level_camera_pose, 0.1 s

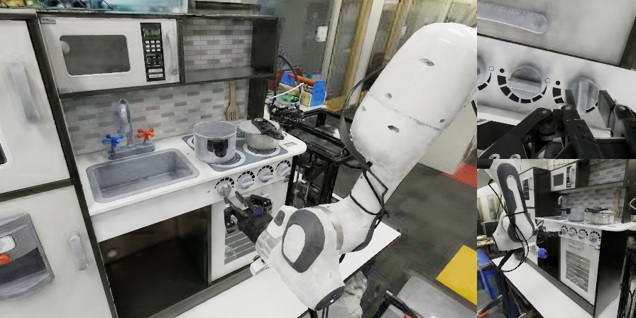R 5 459 604, -52 4 85, -83 21 -51, 30. Camera 916, 2 48 88, 100 -4 0
R501615401448504585417521449030

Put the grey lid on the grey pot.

R506605398464522591419542458039
